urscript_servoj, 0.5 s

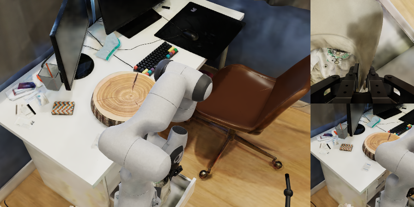R joints -22 65 1 -138 2 189 -91, 252 -87 -225, -22 11 -97, 36 -92 -18, 10. Camera -575 -172 1304, 64 11 -76, 18 -98 0
servoj([-0.3815, 1.1408, 0.0261, -2.4142, 0.0429, 3.3062, -1.5833])
rq_move(225)

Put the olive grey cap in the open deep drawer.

servoj([-0.3687, 1.3824, 0.0279, -2.2155, 0.0445, 3.3518, -1.5761])
rq_move(255)
